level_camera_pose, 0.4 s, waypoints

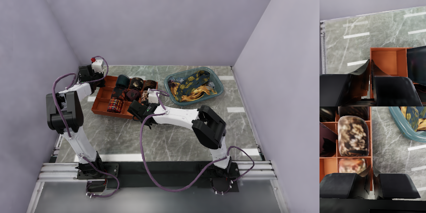R -31 767 428, 14 61 78, 98 -1 -18, 3. L -342 762 637, 11 56 82, 99 1 -14, 2. Camera 858, 1 86 51, 100 -2 0
R492692357514561578598499482003 L415690409511556582599501486002

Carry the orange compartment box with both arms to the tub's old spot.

R486692383514562577599498484000 L410691436513558580599499484000
